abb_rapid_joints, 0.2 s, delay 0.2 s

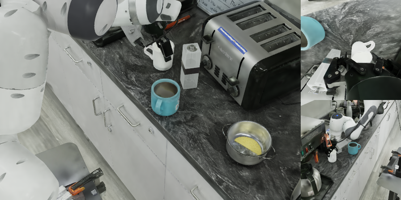R joints 24 26 13 -111 -25 145 57, 542 377 61, 22 -3 -98, 6 100 -1, 88. Camera 79 -459 888, 30 60 -74, 89 -45 0
MoveAbsJ [24.3,26.1,12.9,-111.5,-24.6,145.0,56.9], vmax, fine, tool0;
g_MoveTo 88.4;

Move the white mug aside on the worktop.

MoveAbsJ [25.0,27.1,12.1,-110.5,-25.7,146.4,57.4], vmax, fine, tool0;
g_MoveTo 48.5;
